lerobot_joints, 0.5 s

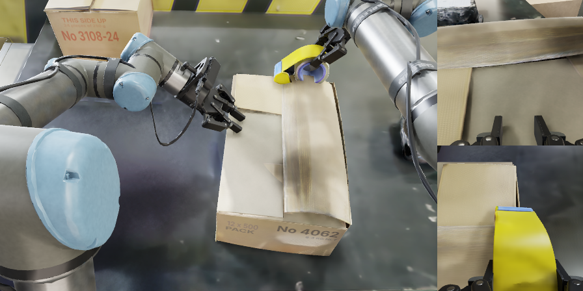R joints -86 -123 -63 -77 117 -78, 749 -291 255, 9 47 -88, 99 -13 3, 56. L joints -96 -118 -89 -73 37 104, 575 -82 180, -21 -79 -57, -97 26 0, 36. Camera 3 0 855, 59 -4 -80, -2 -100 3
{"right_j1.pos": -86.1, "right_j2.pos": -122.8, "right_j3.pos": -63.1, "right_j4.pos": -77.1, "right_j5.pos": 116.8, "right_j6.pos": -77.7, "right_grip.pos": 64, "left_j1.pos": -96.3, "left_j2.pos": -118.5, "left_j3.pos": -89.4, "left_j4.pos": -72.9, "left_j5.pos": 36.8, "left_j6.pos": 103.7, "left_grip.pos": 41}

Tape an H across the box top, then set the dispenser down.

{"right_j1.pos": -88.0, "right_j2.pos": -122.7, "right_j3.pos": -62.1, "right_j4.pos": -79.6, "right_j5.pos": 114.9, "right_j6.pos": -80.1, "right_grip.pos": 18, "left_j1.pos": -96.3, "left_j2.pos": -118.5, "left_j3.pos": -89.4, "left_j4.pos": -72.9, "left_j5.pos": 36.8, "left_j6.pos": 103.7, "left_grip.pos": 41}
